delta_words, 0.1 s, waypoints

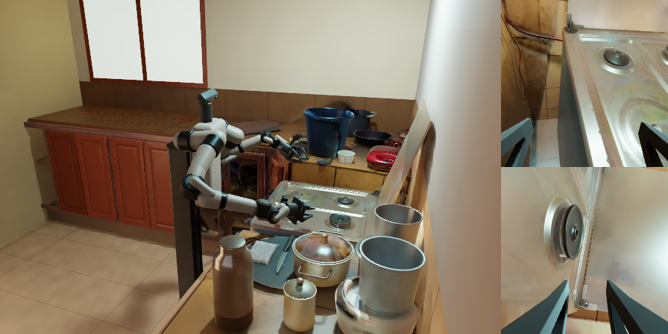R 258 724 1433, 87 28 41, 27 -96 8, 32. L 292 673 1971, 74 36 -57, -55 -16 -82, 89. Base. Camera 807, 0 34 94, 100 0 0

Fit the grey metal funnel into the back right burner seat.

R left 30 up 20 near 30 open 1 L left 10 away 40 tipright 1 open 1 B500500501
